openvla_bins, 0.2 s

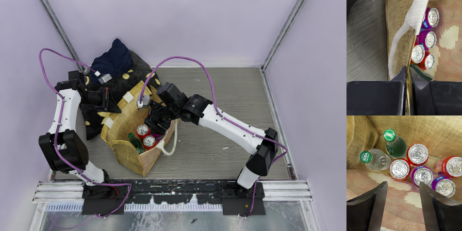R -80 40 819, -74 27 62, 15 -83 53, 53. L -244 -26 900, 73 7 68, 68 4 -73, 4. Camera 971, 0 -51 -86

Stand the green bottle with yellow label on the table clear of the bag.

116 136 137 127 124 120 149 128 128 128 129 128 128 0
